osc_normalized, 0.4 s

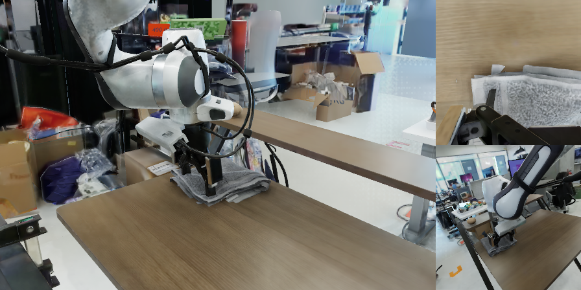R 708 241 9, 9 1 -100, 0 100 1, 85. Camera 252 -398 395, 59 73 -34, 78 -62 0

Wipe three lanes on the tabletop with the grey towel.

[0.011, -0.304, -0.002, 0.000, 0.000, 0.000, -0.90]
